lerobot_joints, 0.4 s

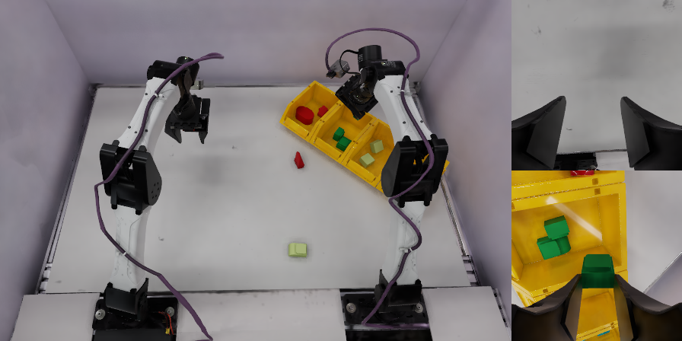R joints 3 131 128 -60 0 -41, 529 -300 138, 45 2 -89, 62 -72 30, 31. L joints -15 132 133 -79 0 -11, 440 186 134, 19 -5 -98, -6 -100 4, 60. Camera -149 25 952, 51 -2 -86, -2 -100 1
{"right_j1.pos": 2.9, "right_j2.pos": 131.4, "right_j3.pos": 127.8, "right_j4.pos": -59.6, "right_j5.pos": 0.3, "right_j6.pos": -40.9, "right_grip.pos": 33, "left_j1.pos": -14.9, "left_j2.pos": 132.3, "left_j3.pos": 133.2, "left_j4.pos": -79.5, "left_j5.pos": 0.2, "left_j6.pos": -11.3, "left_grip.pos": 63}

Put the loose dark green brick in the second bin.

{"right_j1.pos": 2.6, "right_j2.pos": 132.1, "right_j3.pos": 128.2, "right_j4.pos": -58.6, "right_j5.pos": -0.2, "right_j6.pos": -41.3, "right_grip.pos": 0, "left_j1.pos": -14.9, "left_j2.pos": 132.3, "left_j3.pos": 133.2, "left_j4.pos": -79.5, "left_j5.pos": 0.2, "left_j6.pos": -11.3, "left_grip.pos": 63}
